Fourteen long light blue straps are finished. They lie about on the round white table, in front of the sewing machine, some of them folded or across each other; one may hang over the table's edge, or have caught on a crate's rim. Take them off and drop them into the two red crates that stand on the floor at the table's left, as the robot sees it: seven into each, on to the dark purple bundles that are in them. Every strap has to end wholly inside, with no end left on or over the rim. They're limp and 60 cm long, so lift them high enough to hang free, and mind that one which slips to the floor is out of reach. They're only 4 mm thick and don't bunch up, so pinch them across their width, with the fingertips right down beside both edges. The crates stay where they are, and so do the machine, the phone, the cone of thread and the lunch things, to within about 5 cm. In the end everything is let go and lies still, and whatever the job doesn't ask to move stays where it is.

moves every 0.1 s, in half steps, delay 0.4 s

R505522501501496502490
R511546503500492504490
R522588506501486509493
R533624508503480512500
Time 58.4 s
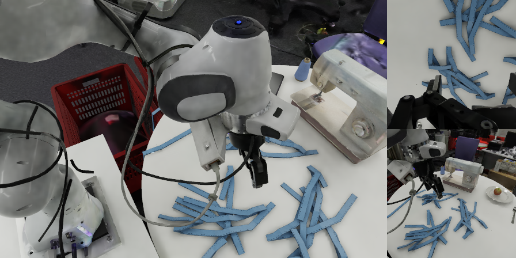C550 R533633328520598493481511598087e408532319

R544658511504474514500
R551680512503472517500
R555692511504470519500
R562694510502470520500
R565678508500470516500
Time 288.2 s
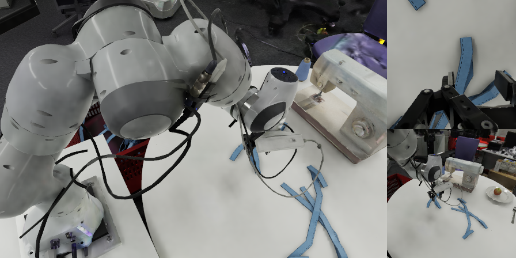C550 R556695382500600500401500487057e478560328

R496498500
R496498500
R497498499
R496498498
R496498498
R496498498
R496498498
R496498498
R496498498
R496498498
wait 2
R501496497
R501496497
hold
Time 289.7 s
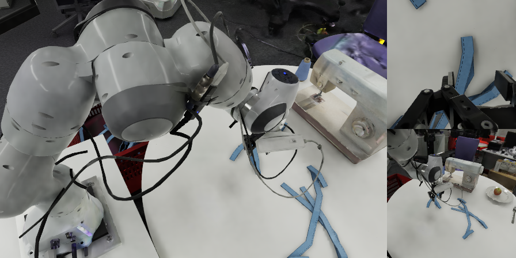C550 R556695382499600501401499487057e478561328

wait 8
R502516503500504500500
R504530502500506500500
R505554504500508500500
R505576509500508500500
R504582511
R504578511
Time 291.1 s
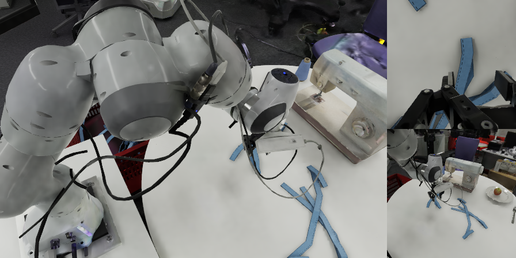C550 R556695381500600500401500487057e478560328

R507562512
R512548512
R516534511
R516528511
R516522511
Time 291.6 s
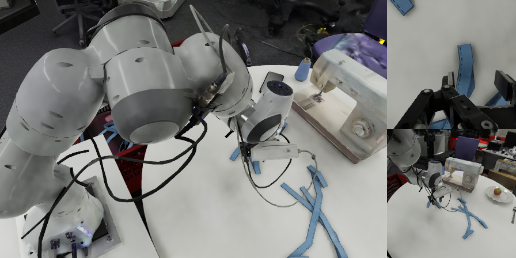C550 R555705380499600501400499491057e481564329

R516520511
R516518511
R516518511
R512518512
R507514508
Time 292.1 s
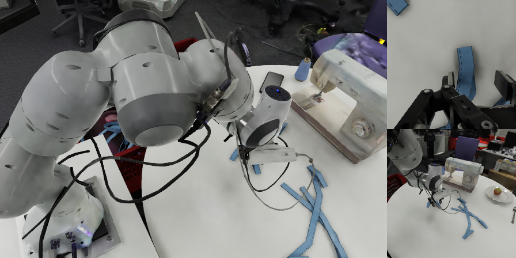C550 R554708380499600501400499491057e483566330

R504508502
hold
R501496497
R498494497
R496496498
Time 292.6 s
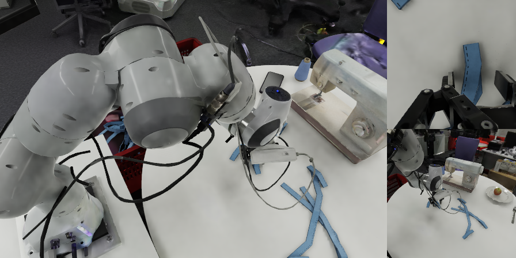C550 R556711382500600501400500491057e484569330

R496496498
R496496498
R496496498
R496496498
R496496498
R496496498
R496496498
R496496498
R497496499
R497496499
R497496499
R497498499
R496498500
R496500500
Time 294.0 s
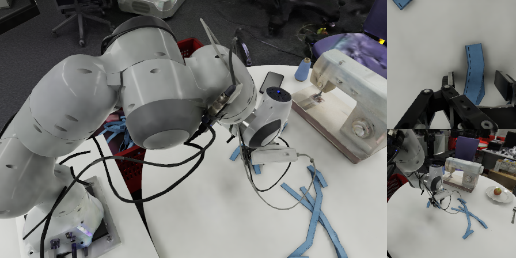C550 R557711382500600500400500491057e485569331

hold
hold
hold
hold
hold
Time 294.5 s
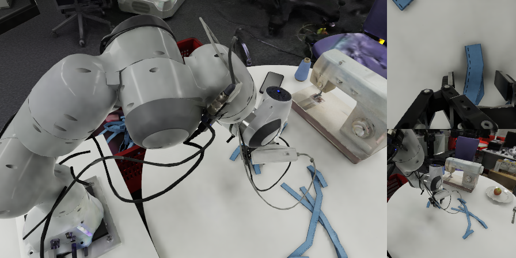C550 R557711382500600500400500491057e484569331

R501500502500500500460
R501500502500500500460
R501500502500500500460
R500500500500500500460
R500500500500500500464
R500500500500500500473
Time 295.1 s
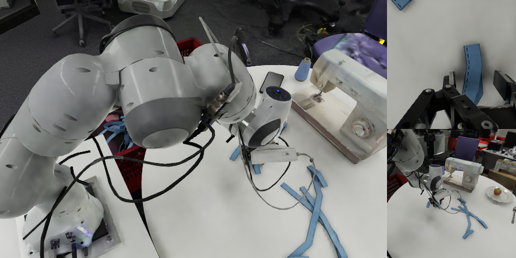C550 R556710382500600500400500491050e484569331

R500500500500500500479
R500500500500500500480
R500500500500500500480
hold
hold
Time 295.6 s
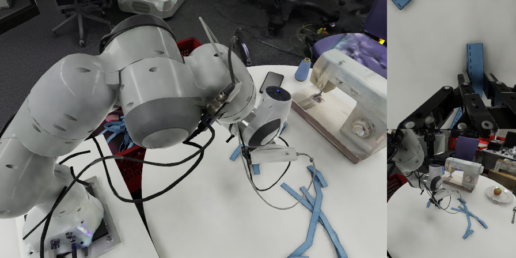C550 R556710382500600500400500491020e484569331

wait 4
R500490500
R500478500
R500454500
R498434501
R494404506
R490382511
R485358523
R481342534
R478332545
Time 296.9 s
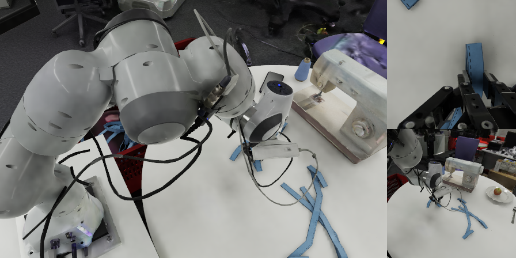C550 R557705383501600500400501492020e482565331

R478330550
R476334558
R478340564
R472352579
R467360594
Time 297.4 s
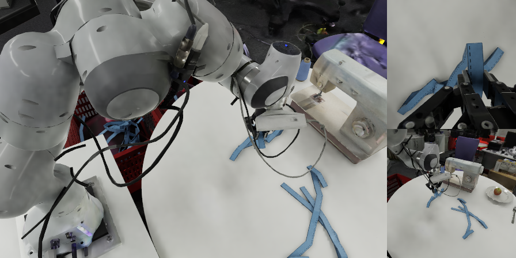C550 R556678390501600500400501492020e471553332

R459372608
R453380618
R447392627
R444400630
R448416624
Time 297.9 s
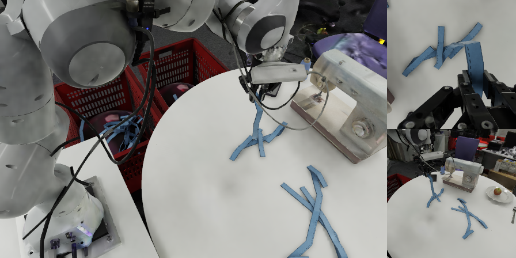C550 R549648405501600499400501491020e459544336

R452428616505504504490
R466444596505504504490
R479460582503504505490
R494476561503502505490
R508490544503502505490
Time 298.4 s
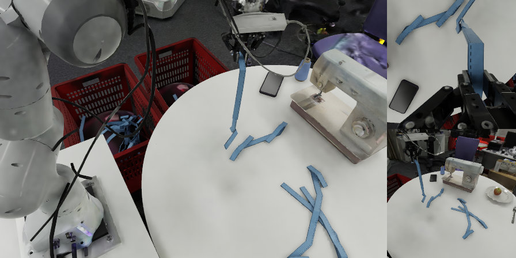C550 R536629428502600498401501490020e453543343

R519500528
R524504516
R525506511
R522504510
R522504510
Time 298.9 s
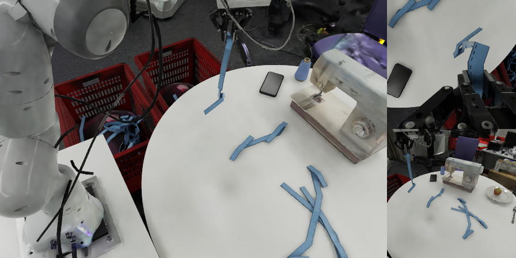C550 R528621440501600499401501490020e453543347

R522502510
R519502509
R512502509
R506502506
hold
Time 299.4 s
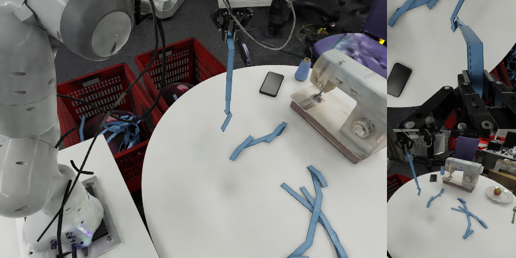C550 R529621441500600499400500490020e454544347

hold
R496496498
R498498497
R500498496
R500500496
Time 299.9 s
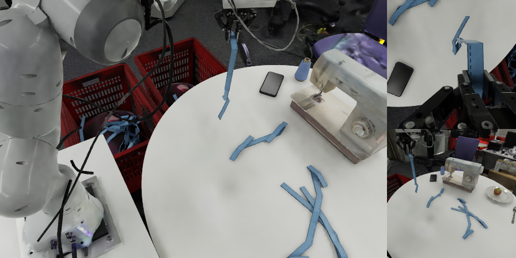C550 R531622442499600500400499491020e457546348

R500500496
R500500496
R500500496
R500500496
R500500496
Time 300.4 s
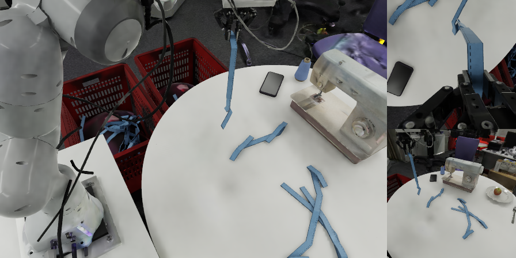C550 R531621442499600500400499491020e457546348

R500500496
R500500496
R500500496
R500500496
R498500497
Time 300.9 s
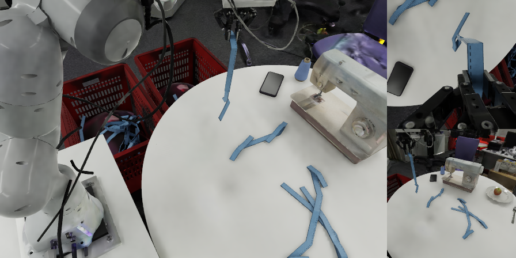C550 R531621442499600500400499491020e457546348

R498500497
hold
hold
hold
hold
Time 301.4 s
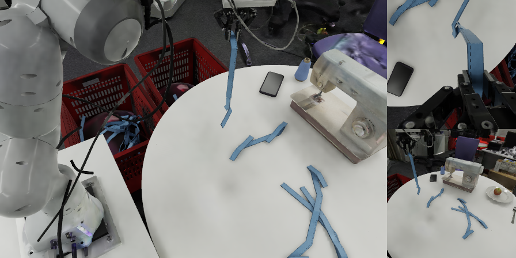C550 R531621442499600500400499491020e457546348

hold
hold
hold
hold
hold
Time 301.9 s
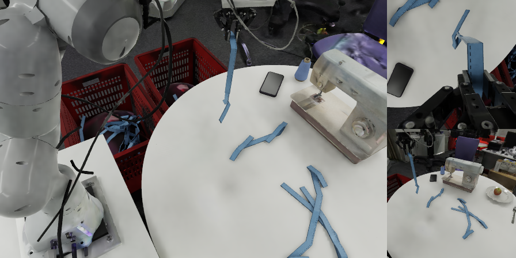C550 R531621442500600499400500491020e457546348

hold
hold
hold
hold
hold
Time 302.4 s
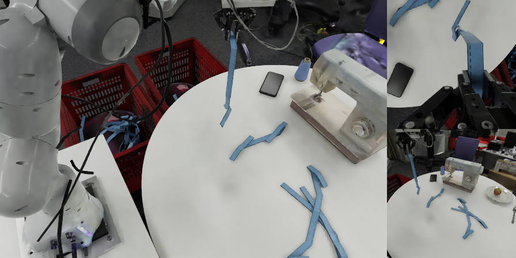C550 R531621442500600499400500491020e457546348

hold
hold
hold
hold
hold
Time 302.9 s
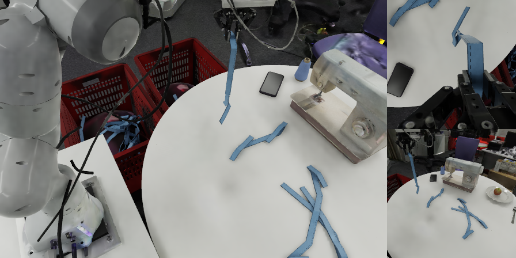C550 R531621442500600499400500491020e457546348

hold
hold
hold
hold
hold
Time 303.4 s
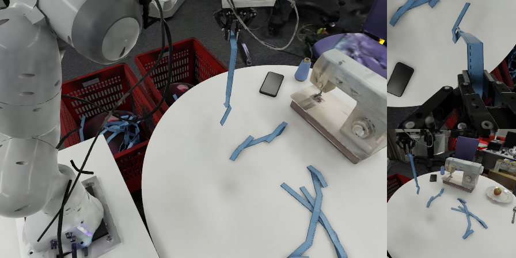C550 R531621442500600500400500491020e457546348

hold
R490500522503500501490
R479498543506502499490
R456498584511502498490
R437498618513504499490
R421498649515504498490
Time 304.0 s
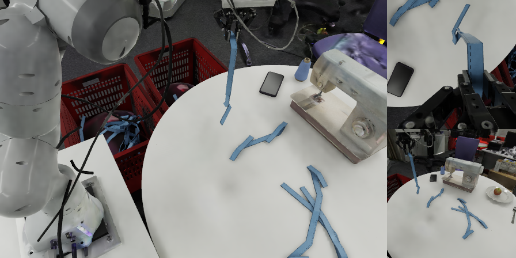C550 R531621442500600500400500491020e456546348

R415498671518504499490
R417498682520504498490
R423498685520506498490
R430506685520506498490
R436514686519506496490
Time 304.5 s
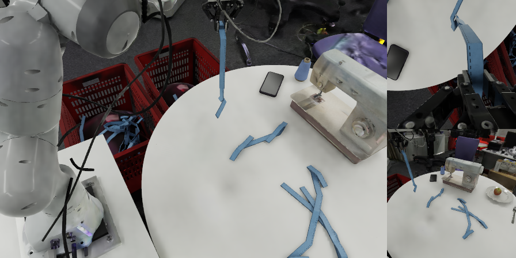C550 R521620458502600507400503492020e455547353

R440534686519506496490
R443550687519508496490
R446578680519508496490
R452600675519508496490
R463628659519508496490
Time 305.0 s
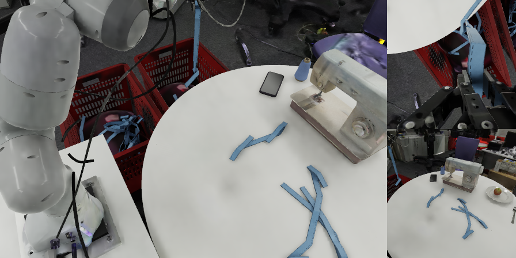C550 R502620491505598520400506493020e455554366

R471646645519508496490
R484666623520508495490
R491676607520508495490
R500686586520508495490
R504690574519508493490
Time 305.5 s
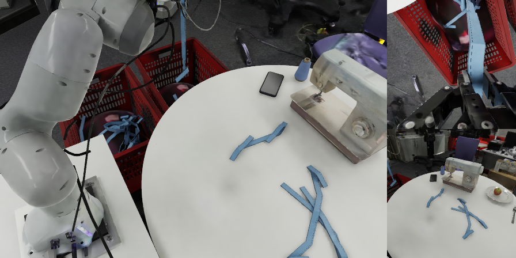C550 R488634521507594532400509496020e454570383

R508678560519508493490
R505666553517508493490
R506634545514506492490
R505610539512506493490
R506576534509504495490
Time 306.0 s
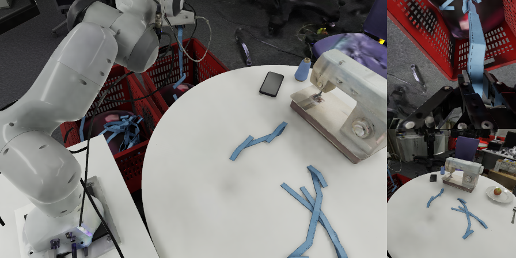C550 R485667537510589544401510500020e453590394

R507556528506504494490
R509538520503504494530
R509528516503504494530
R507522512501502495530
R505520509500502496522
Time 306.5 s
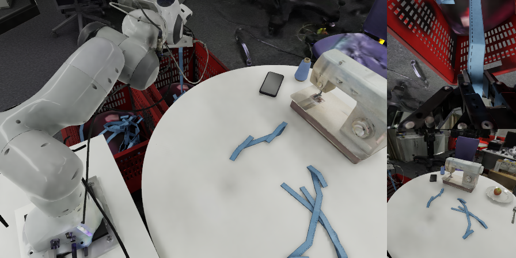C550 R484690542511585551401511503020e451607399

R505520504500502496513
R504522502498502497505
R503522501
R503522501
R503520501
